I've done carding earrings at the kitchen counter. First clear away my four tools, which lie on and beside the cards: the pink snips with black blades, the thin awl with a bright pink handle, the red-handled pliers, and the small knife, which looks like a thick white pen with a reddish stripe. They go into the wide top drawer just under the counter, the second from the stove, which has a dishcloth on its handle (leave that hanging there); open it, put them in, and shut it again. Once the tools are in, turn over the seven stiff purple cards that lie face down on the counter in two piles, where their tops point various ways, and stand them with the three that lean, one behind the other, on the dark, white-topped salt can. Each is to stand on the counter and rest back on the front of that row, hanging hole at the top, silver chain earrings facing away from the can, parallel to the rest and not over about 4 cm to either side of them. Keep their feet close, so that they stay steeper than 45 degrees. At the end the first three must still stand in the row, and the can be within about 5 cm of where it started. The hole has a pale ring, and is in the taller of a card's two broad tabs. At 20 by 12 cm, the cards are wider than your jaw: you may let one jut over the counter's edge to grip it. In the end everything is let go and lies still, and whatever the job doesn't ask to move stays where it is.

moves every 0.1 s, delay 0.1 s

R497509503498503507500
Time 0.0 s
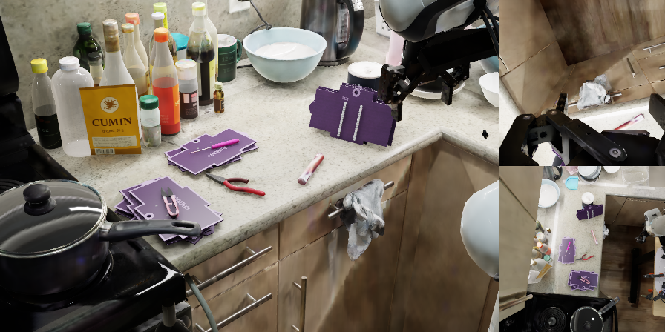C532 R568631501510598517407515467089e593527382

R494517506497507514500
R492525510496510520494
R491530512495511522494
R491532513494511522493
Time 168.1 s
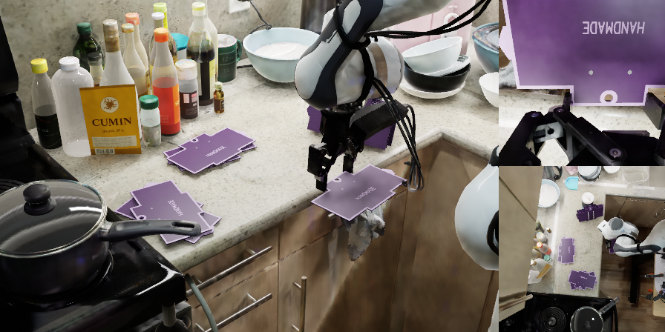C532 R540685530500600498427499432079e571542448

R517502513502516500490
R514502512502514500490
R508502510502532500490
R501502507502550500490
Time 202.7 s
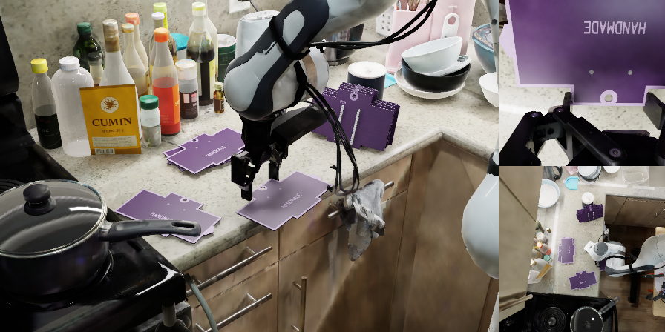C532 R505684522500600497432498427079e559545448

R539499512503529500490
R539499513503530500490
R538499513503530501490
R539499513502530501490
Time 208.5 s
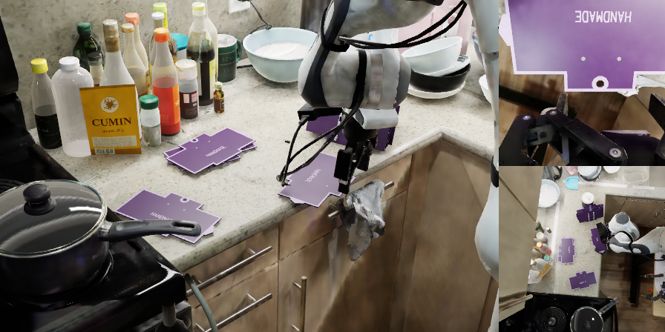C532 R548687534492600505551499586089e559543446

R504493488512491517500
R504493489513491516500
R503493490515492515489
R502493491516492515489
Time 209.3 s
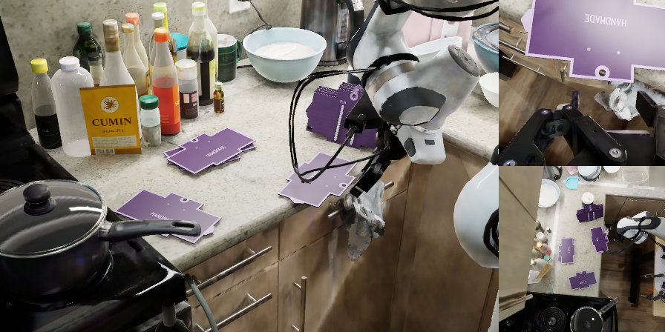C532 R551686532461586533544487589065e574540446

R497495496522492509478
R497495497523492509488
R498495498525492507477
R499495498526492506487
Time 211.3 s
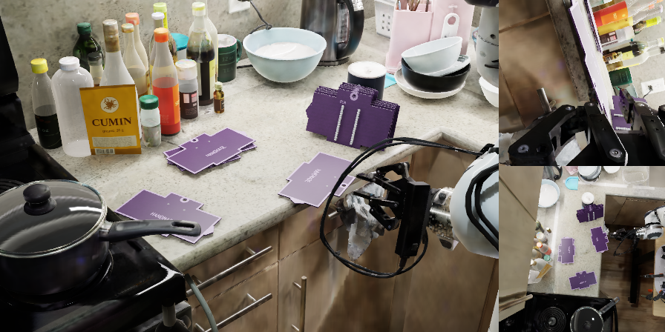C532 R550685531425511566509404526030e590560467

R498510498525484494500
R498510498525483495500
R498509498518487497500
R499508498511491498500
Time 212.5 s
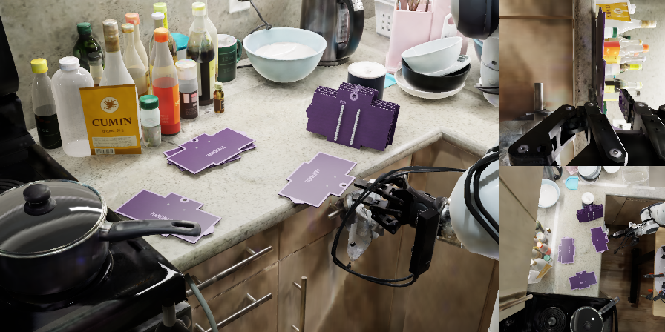C532 R549688531415500552500400500030e592571473

hold
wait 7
R488499506
R476499513
R477499513
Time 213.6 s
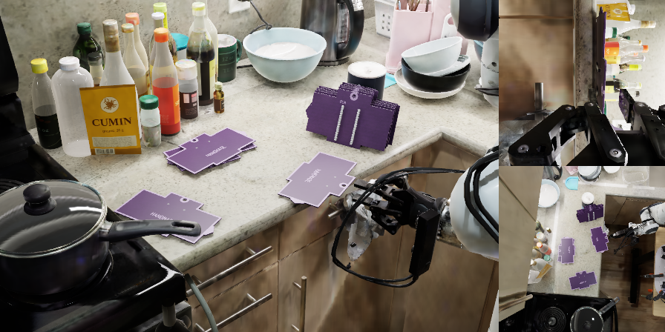C532 R547687531414499552501400500030e592572474

R478501514
R483504513
R489505511498501498500
R493506509498501498500
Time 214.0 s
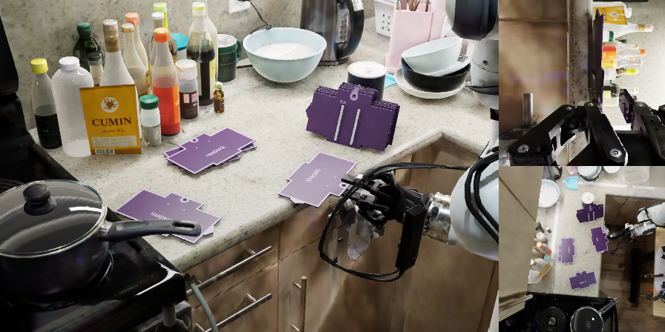C532 R542686534414497551502400498030e591572474

R496506507498502498500
R497506506497502498500
R497507505497502498500
R497507505497502498500
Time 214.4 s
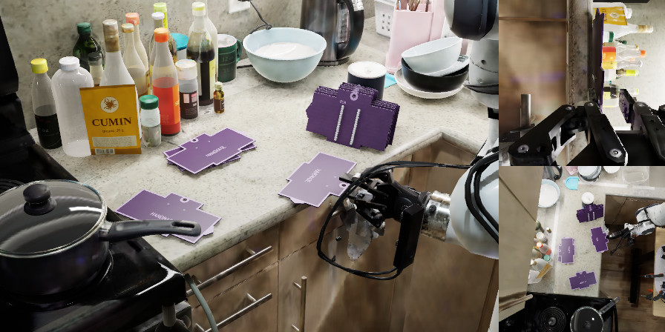C532 R542686534414498551501400498030e590572474

R497505505498501499470
R496503504498501499470
R498501503498500500474
R499500502499500500484
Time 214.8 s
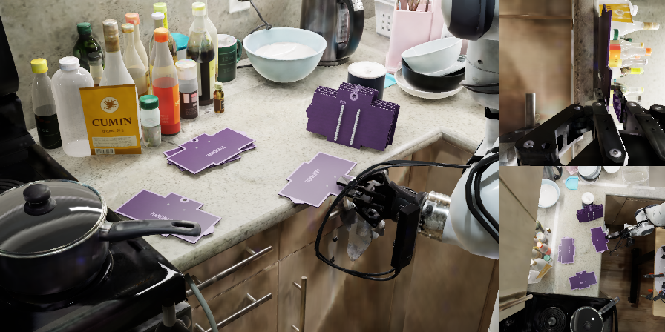C532 R540688535414500552500400500007e589572474

R501499501500500500494
hold
R501478500
R501457500
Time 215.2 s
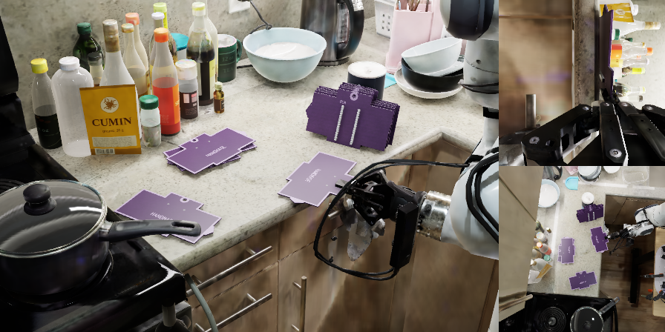C532 R540688536414500552500400500003e589570473

R501458499
R501467496
R501480492
R500490490
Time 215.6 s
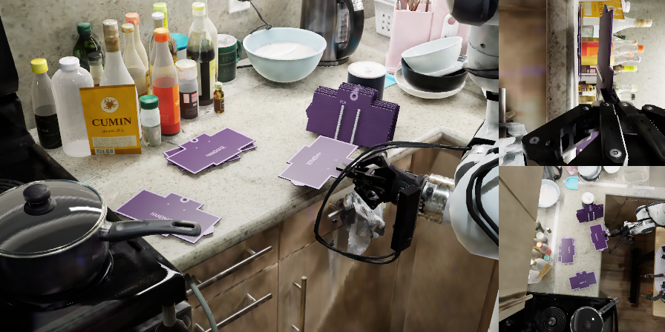C532 R541678538415499552500400499003e589565470

R500496489
R500497491
R500496493
R500495496
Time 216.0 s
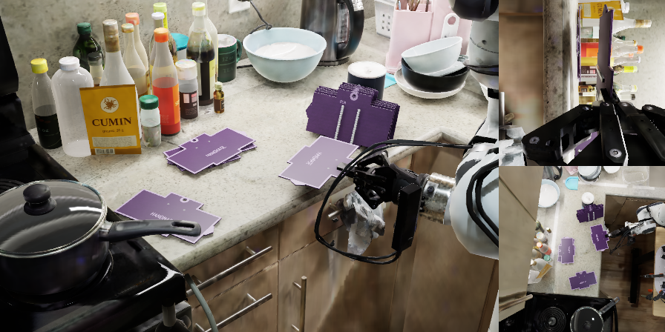C532 R540678536415500552500400501003e589563469

R501495498
R501497499
hold
hold
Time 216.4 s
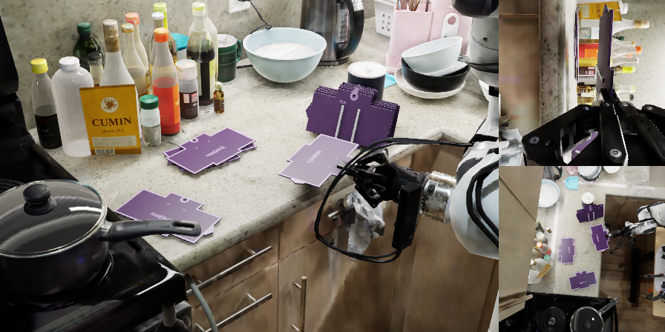C532 R540677536415500552500400500003e588562469

R501502499
R501502500
hold
hold
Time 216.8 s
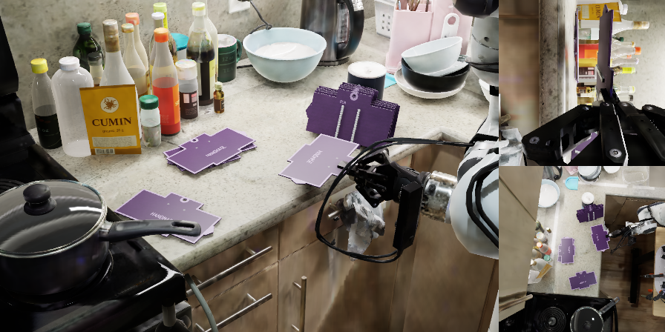C532 R541677536414500552500400500003e589562469

hold
hold
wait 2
R499496501492500503498
R499490503485500506498
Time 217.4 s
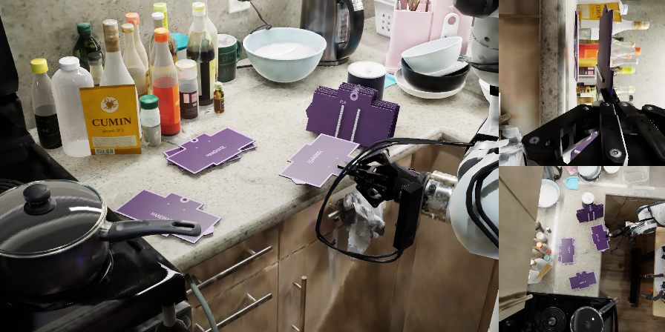C532 R541677536414500552500400500003e589561468

R499483504478499509498
R499477506474499510498
R499472506472498509498
R499470505471498508498
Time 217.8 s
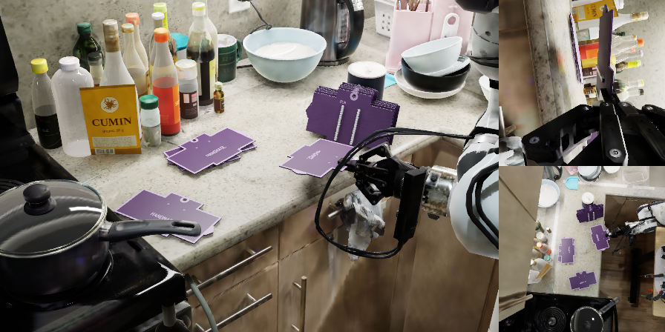C532 R541674537414504550508403522003e589558466

R499470504471498507498
R499470503470497506498
R498471502470497504498
R498471502470497503498
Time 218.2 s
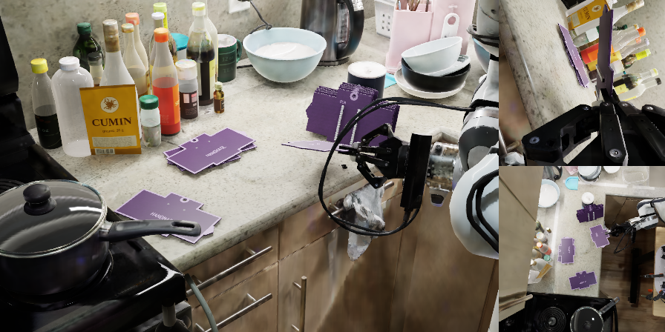C532 R541667539411512545512413547003e588551460

R497471503470497501498
R495471504470497499498
R495472506470497496498
R494473509471497495498
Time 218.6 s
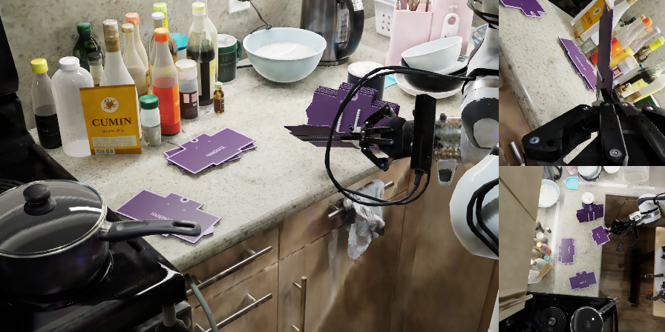C532 R542661539410524536509429570003e587544453

R495475511472498492498
R496477512472499491498
R496480513473501488498
R496482513474503486498
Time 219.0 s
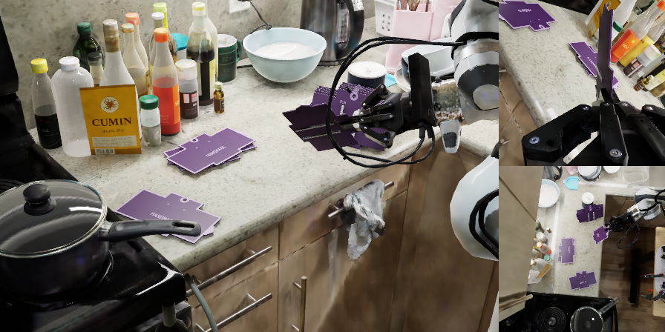C532 R541655541412540525501449586003e584539447

R496483514476504484498
R495484515477506483498
R496485517479507483498
R496486519480509482498
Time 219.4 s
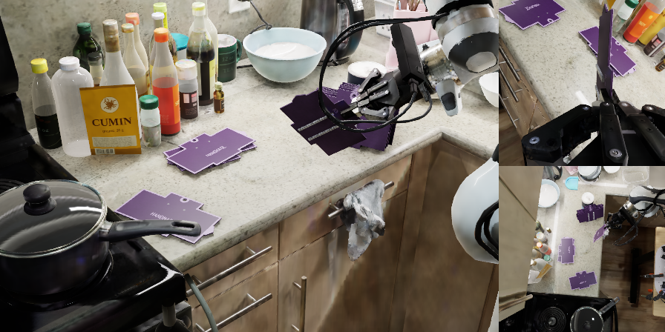C532 R542651545422560516496469595003e581537443

R496489520481510481498
R495492521482512480498
R495495522483513480498
R494497522484514480498
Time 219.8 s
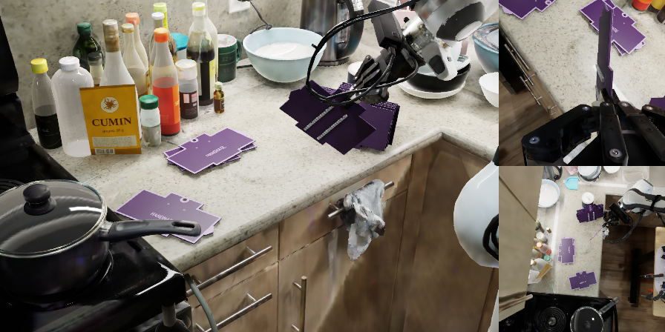C532 R542649549437577510499487599003e578536441

R495499523485515481498
R495503525485516481498
R495506526486517481498
R495508527486518480498
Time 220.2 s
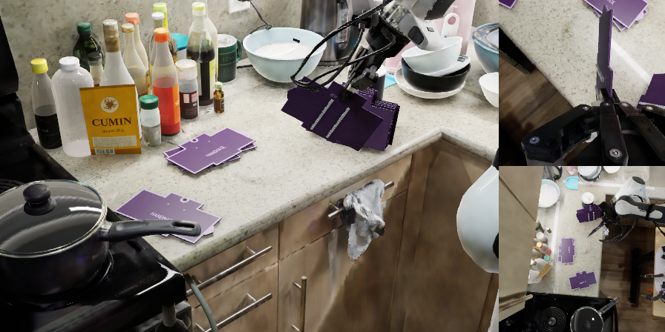C532 R543648554456589505510499599003e574537443

R494508526487518480498
R493508525487519481498
R493507523487519481498
R494506523487520481498
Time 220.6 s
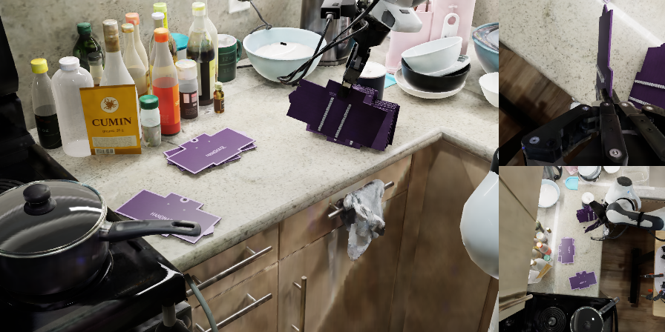C532 R543650560475597501527506596003e569542448

R494506523487520481498
R493506523488521481498
R496510524491516486498
R499513526494510491498
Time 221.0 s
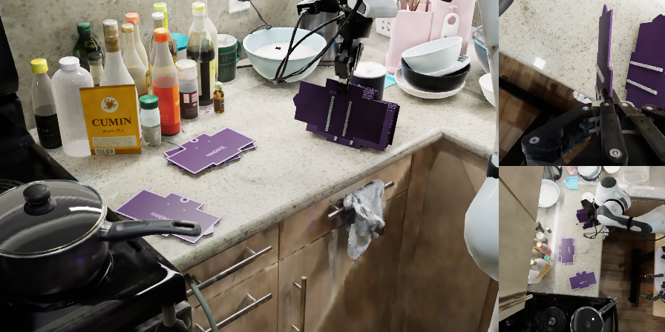C532 R544651565491599494544509589003e564549454

R502517525496506495498
R505519524497504497498
R503522520498503499498
R499522516498503500498
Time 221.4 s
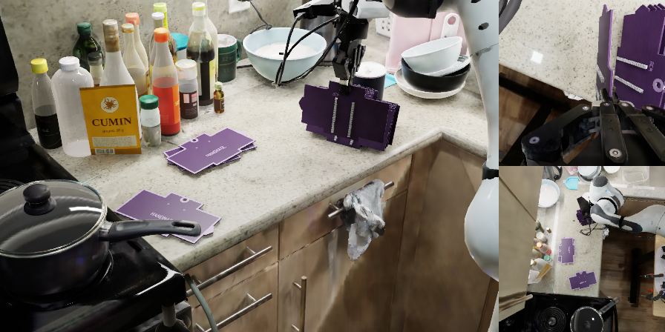C532 R547656571495600493548509587003e562556461

R495520512498502500498
R490515509
R489512509
R489509508
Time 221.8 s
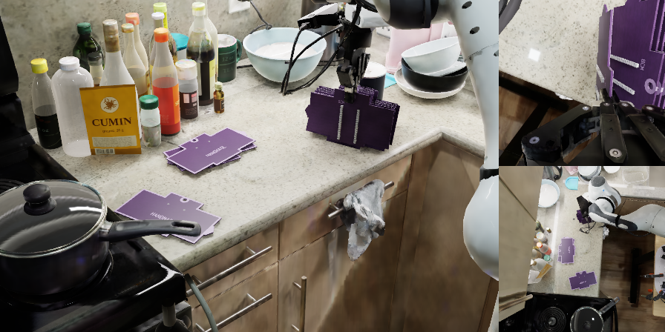C532 R550661574497600492548508587003e562560464

R489509508499502502498
R489507507499502503498
R489507507499501503498
R489507508499501503498
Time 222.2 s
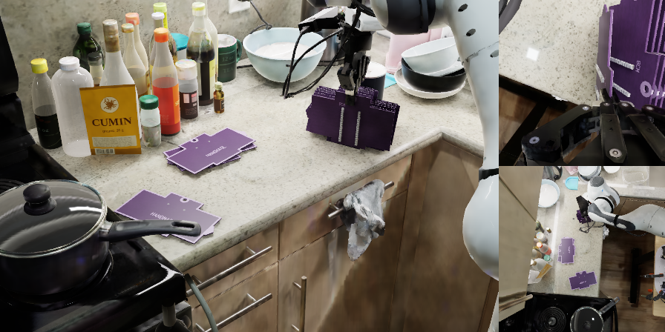C532 R551663576498600492549508587003e562562466

R488507508499501503498
R487506506498501503498
R486504504498501504498
R485503502498501504498
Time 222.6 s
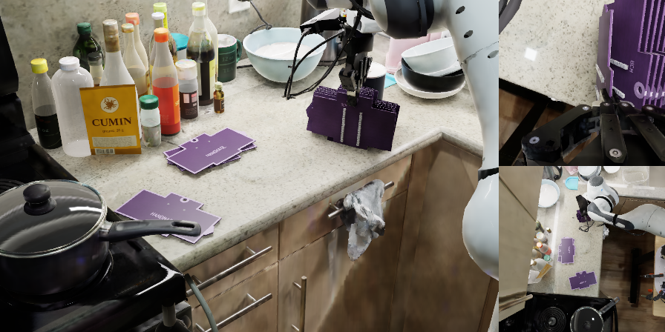C532 R552664578498600493549507587003e562564467

R484502501498501504498
R484501500498500504498
R484501499498500503498
R487501499498500503498
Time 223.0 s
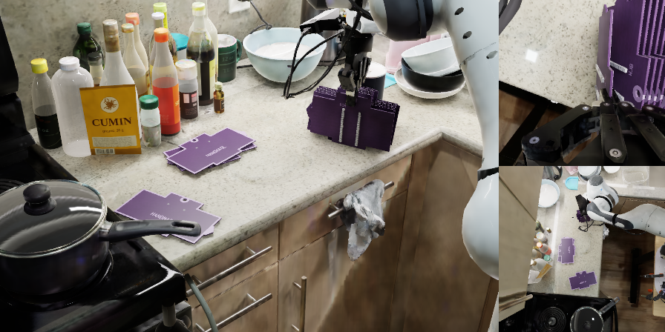C532 R550665578496600492549509587003e562565467

R491501500
R496501500
hold
hold
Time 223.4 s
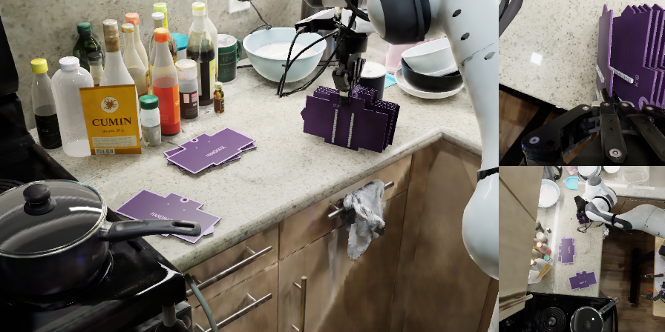C532 R548665578495599491549511586003e562566468

hold
hold
hold
hold
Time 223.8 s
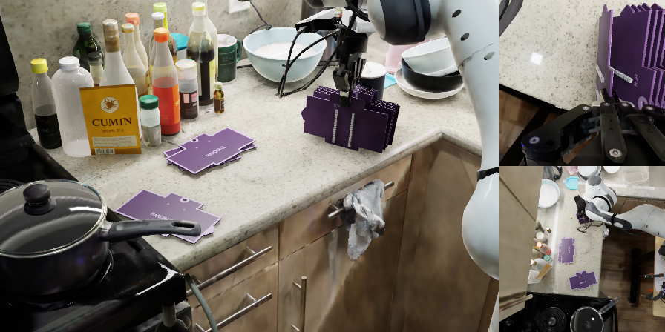C532 R548665578495599491549511586003e562567468

hold
R500499499500500500514
R500498499500500500512
R500498499500500500510
hold
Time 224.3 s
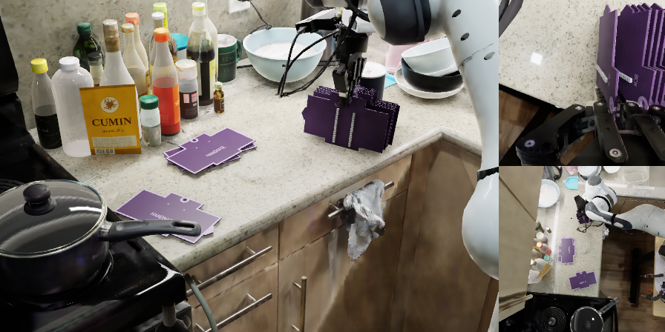C532 R548665578495599491549511586016e562566468

R501486500
R501474501
R496464491501494500500
R491459480501489499500
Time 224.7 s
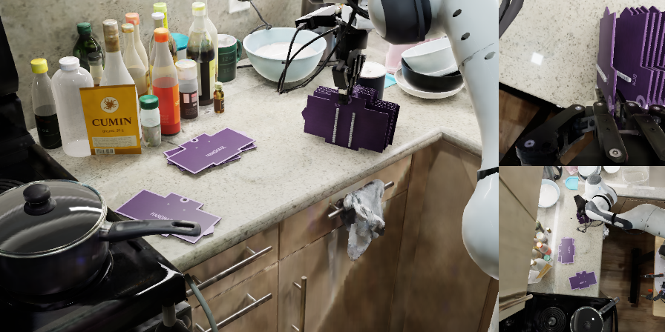C532 R547661578494599491548511587015e562565467

R486471467501484499500
R483485456501481498500
R479499451501480498500
R477508451502479498500
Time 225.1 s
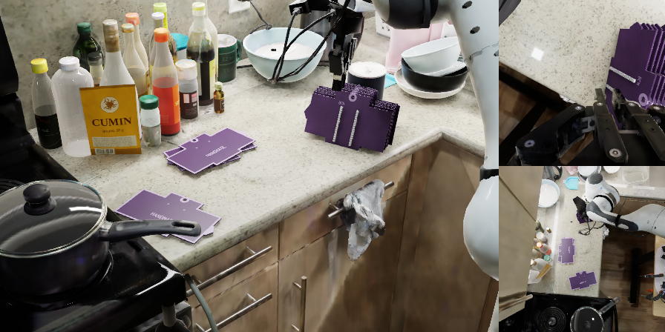C532 R541653571494599490533511594015e561558462

R475512456503479498506
R475512460504479498506
R474512465504479499510
R473513469504479499506
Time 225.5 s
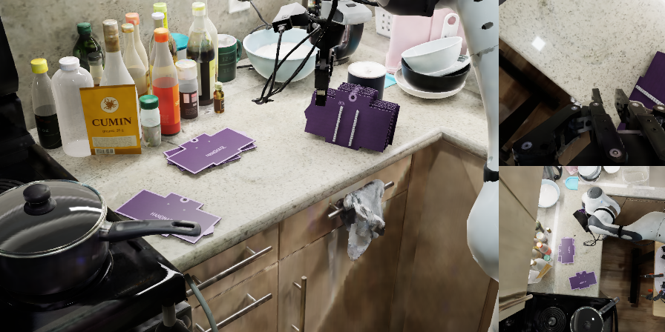C532 R530657560496599490513510599023e558552456

R472513472504479499511
R471514474505479498506
R470514475505479498510
R469514475505479499506
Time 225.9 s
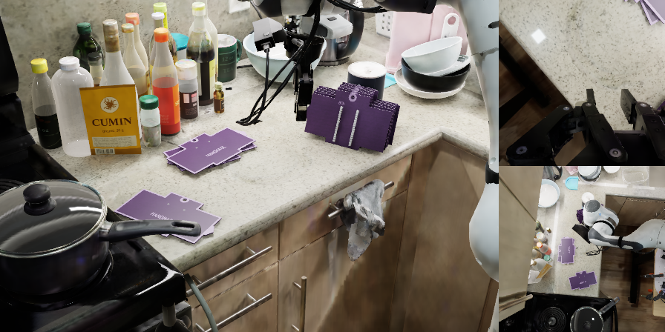C532 R520660554497600491495509599034e556550453

R469514475505479499512
R470513476505479499507
R470513477505479499512
R469513477505479499506
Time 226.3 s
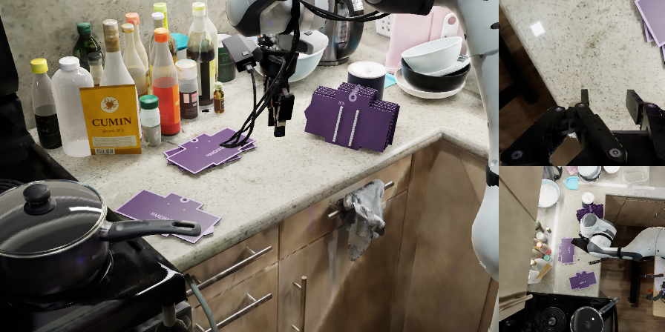C532 R507665546498600492472507596048e552550450

R469514478505479499510
R469514479505479499506
R469516480505479499511
R469517481505479499506
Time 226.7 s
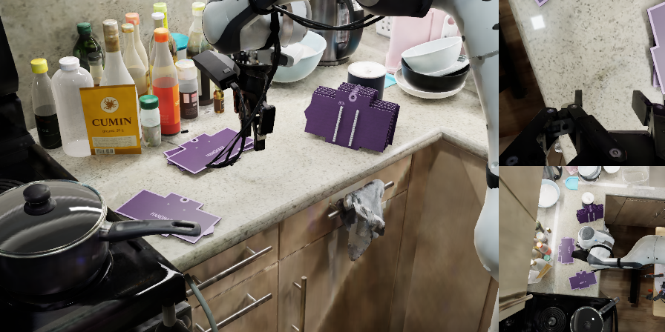C532 R495668539498600494453505588060e549551449

R468519482505479499510
R467520483505479499506
R467521483505479499513
R466520484505479499507
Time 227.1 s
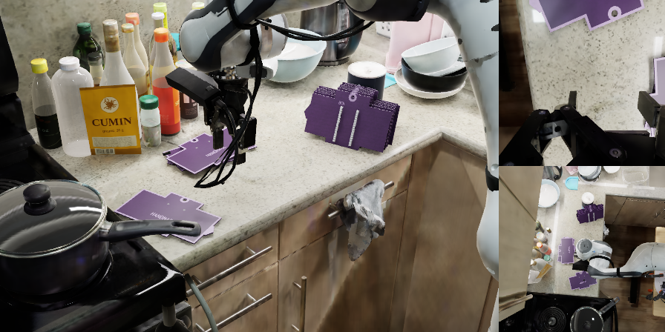C532 R483672532499600495437503577071e545552447

R465520485505479499512
R464520486505479499505
R475515494505485499500
R476514496505486499506
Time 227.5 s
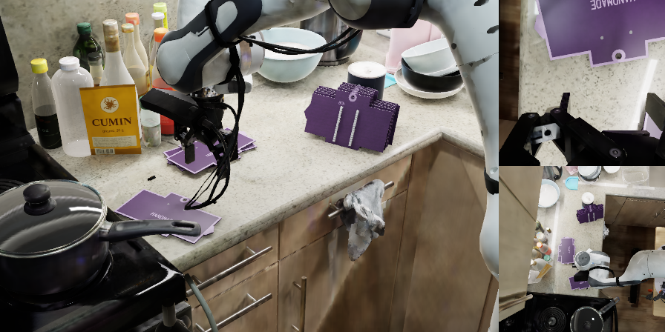C532 R473677525499600496423502564083e542554447

R478513498505486499506
R478513498504486500505
R483511501504490500500
R489515504504493500500
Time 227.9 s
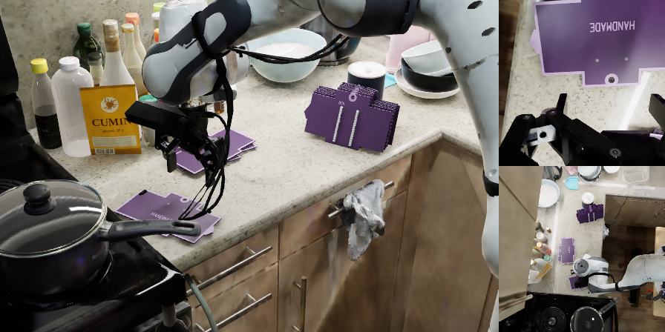C532 R467679521499600497416501555089e539556447

R495517507504496499500
R498519508504497499500
R498518508504498499500
R498517508504498499500
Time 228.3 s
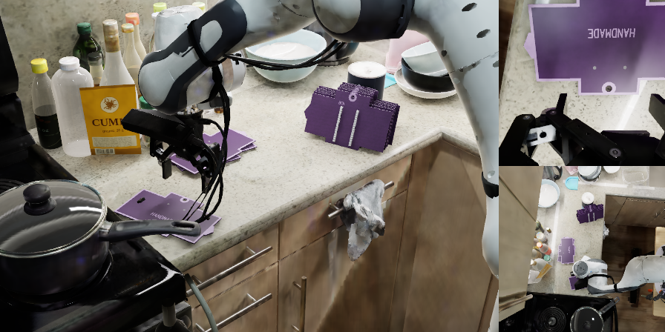C532 R466683521500600497415501553089e538558447

R498516508504498500500
R498515507503498500500
R498514507503498499500
R498511507503498499500
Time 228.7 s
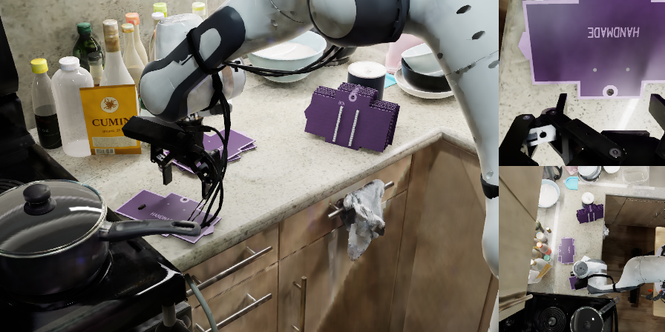C532 R466686522500600497415501553089e537559448

R498508507503498500500
R498506507504498500500
R498505507504498500500
R499505506503498500500
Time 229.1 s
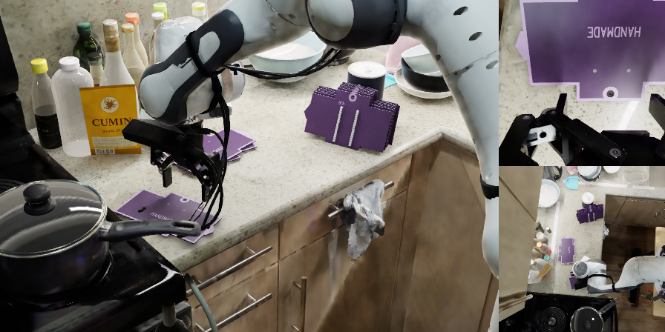C532 R466687522500600497415501553089e537560449

R499505506503498499500
R500505505503498499500
R500504504
R500502502
